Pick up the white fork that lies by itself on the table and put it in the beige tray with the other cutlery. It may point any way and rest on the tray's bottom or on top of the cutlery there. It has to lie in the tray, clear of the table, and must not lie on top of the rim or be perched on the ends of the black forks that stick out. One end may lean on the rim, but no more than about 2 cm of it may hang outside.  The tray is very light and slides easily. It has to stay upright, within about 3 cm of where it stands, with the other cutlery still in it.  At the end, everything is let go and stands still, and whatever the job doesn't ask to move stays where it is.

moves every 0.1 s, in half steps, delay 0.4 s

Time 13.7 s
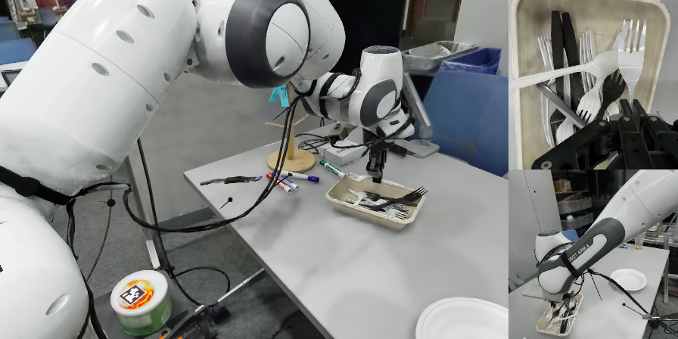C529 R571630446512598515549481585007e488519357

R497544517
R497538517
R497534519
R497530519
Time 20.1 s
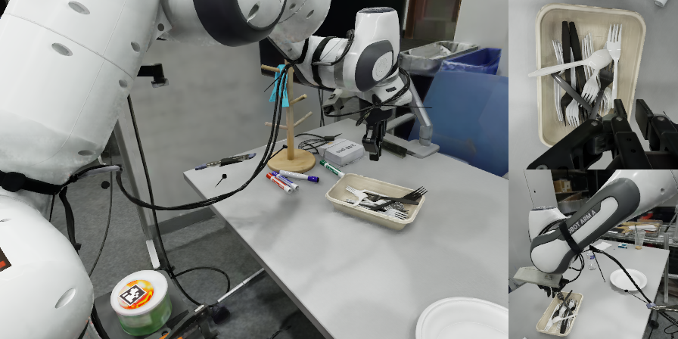C529 R567610445513598514551481584018e481507354

hold
hold
hold
hold
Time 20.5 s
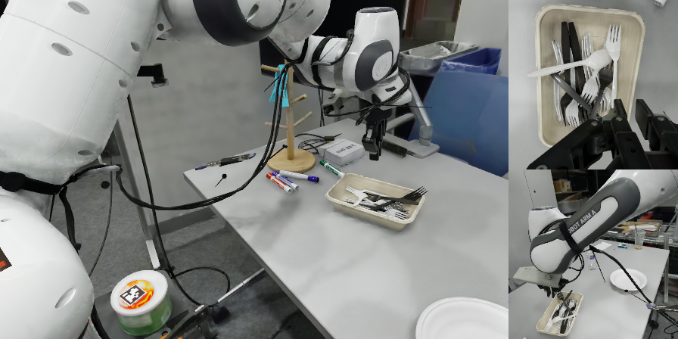C529 R567610445513598514551481584018e481507354

hold
hold
hold
hold
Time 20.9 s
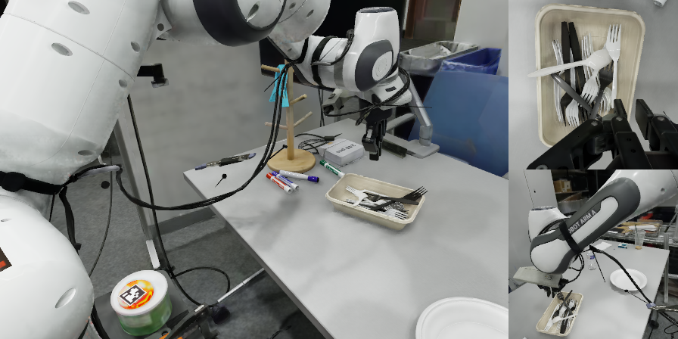C529 R567610445513598514551481584018e481507354

hold
hold
hold
hold
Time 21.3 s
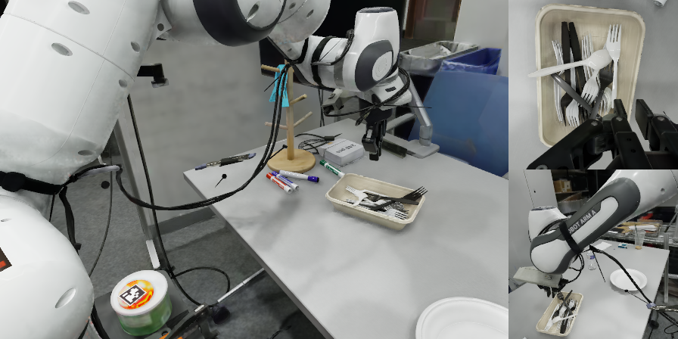C529 R567610445513598514551481584018e481507354

done
